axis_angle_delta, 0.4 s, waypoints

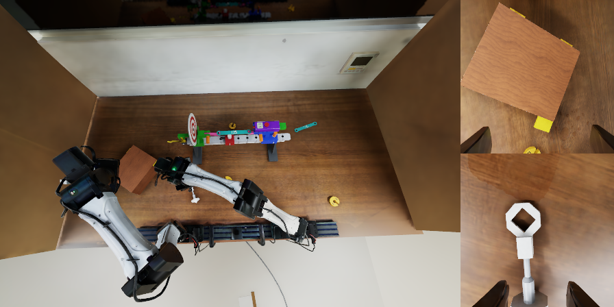R 211 201 91, 4 3 -100, 29 -96 -1, 34. L 219 433 291, 41 35 -84, 91 -13 39, 58. Camera 40 22 909, 35 0 -94, -3 -100 -1

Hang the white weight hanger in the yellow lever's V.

right position: -0.8 0.8 -2.9; rotation: -0.29 0.39 0.88 3.9; gripper: 3.4
left rotation: -0.18 0.61 0.77 0.1; gripper: 5.8
